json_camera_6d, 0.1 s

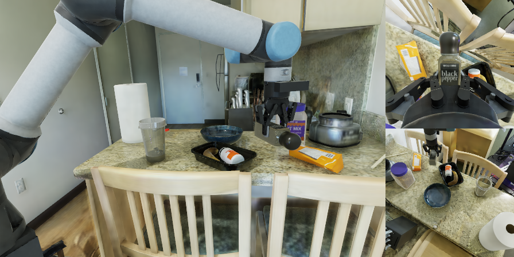R 259 7 695, 4 96 26, -97 11 -23, 49. Camera 331, -6 -96 -26
{"arm": {"position": [0.259, 0.007, 0.695], "rotation": [0.248, 0.243, -0.938, -0.968, 0.106, -0.229], "gripper": 0.049}}

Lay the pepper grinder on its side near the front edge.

{"arm": {"position": [0.260, 0.004, 0.694], "rotation": [0.248, 0.243, -0.938, -0.967, 0.114, -0.226], "gripper": 0.009}}
